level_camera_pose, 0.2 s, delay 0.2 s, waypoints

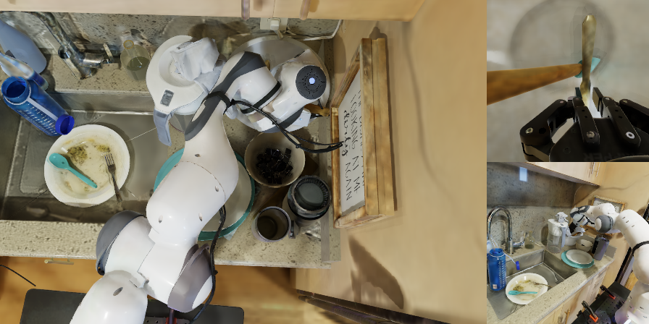R 79 1037 526, -18 88 44, -97 -22 4, 24. Camera 1276, 1 96 27, 100 -1 0
R520759382482588544403478504024

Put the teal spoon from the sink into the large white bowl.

R520751377482588543402479504027
